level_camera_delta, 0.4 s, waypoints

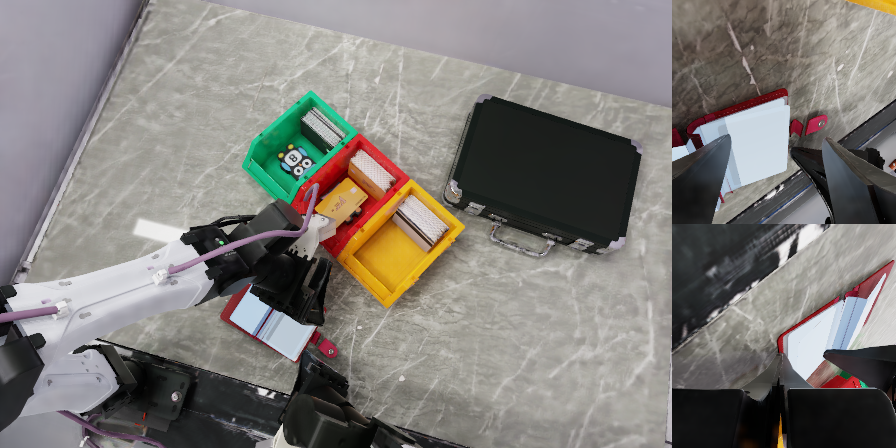R -51 746 -25, -54 77 34, -66 -63 40, 0. L -52 727 65, 53 84 -12, 73 -52 -44, 75. Camera 766, 0 96 27, 100 0 0

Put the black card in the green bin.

R483501510500500500500 L497504498499500501501
